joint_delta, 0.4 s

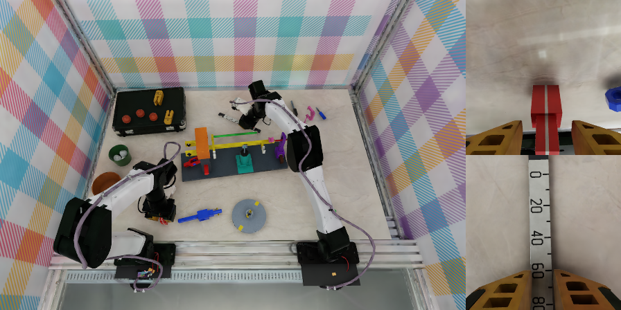R joints 21 152 136 -50 -18 -36, 544 -39 15, 25 43 -87, 87 -49 1, 15. L joints -21 74 38 -67 3 -13, 113 254 41, -25 4 -97, -13 -99 0, 35. Camera -163 1 960, 50 1 -87, -1 -100 -1

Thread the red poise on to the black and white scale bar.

R500500500498500500485 L500500500500500500465
